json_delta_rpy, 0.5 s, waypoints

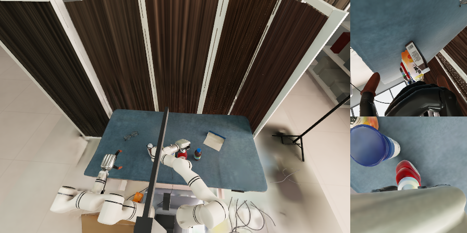R 449 -91 154, 0 1 -100, 77 -64 0, 38, tips -3 100 117, -14 131 138, -22 88 97, -31 92 71, -55 89 70. L 340 373 167, 41 -71 -57, 88 15 46, 100, tips 28 65 139, 35 157 145, 43 80 90, 57 86 78, 70 89 63. Camera -99 -56 1264, 62 3 -78, 6 -100 0

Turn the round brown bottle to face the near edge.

{"right": {"position": {"x": 0.9, "y": -0.9, "z": 0.6}, "rotation": {"roll": -0.2, "pitch": -0.2, "yaw": -0.2}, "grip": 0.65, "thumb": {"thumb_x": -1.6, "thumb_y": -6.2, "thumb_z": 8.0}, "index": {"index_x": 0.6, "index_y": 10.2, "index_z": 1.2}}, "left": {"index": {"index_x": 0.0, "index_y": 0.1, "index_z": 0.0}}}
